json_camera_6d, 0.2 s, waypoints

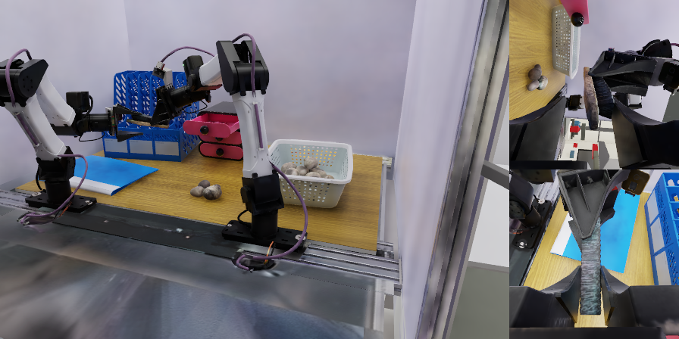R -316 -160 1193, -94 28 21, 10 -35 93, 24. L -369 -147 1200, 96 -6 29, 2 -96 -26, 59. Camera 493, 0 -93 -36
{"right": {"position": [-0.316, -0.160, 1.193], "rotation": [-0.337, -0.893, -0.299, 0.102, -0.350, 0.931], "gripper": 0.024}, "left": {"position": [-0.369, -0.147, 1.200], "rotation": [-0.296, -0.256, 0.920, 0.020, -0.965, -0.262], "gripper": 0.059}}

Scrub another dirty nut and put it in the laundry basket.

{"right": {"position": [-0.316, -0.160, 1.193], "rotation": [-0.336, -0.893, -0.299, 0.102, -0.350, 0.931], "gripper": 0.000}, "left": {"position": [-0.368, -0.162, 1.202], "rotation": [-0.297, -0.331, 0.896, 0.015, -0.940, -0.342], "gripper": 0.058}}
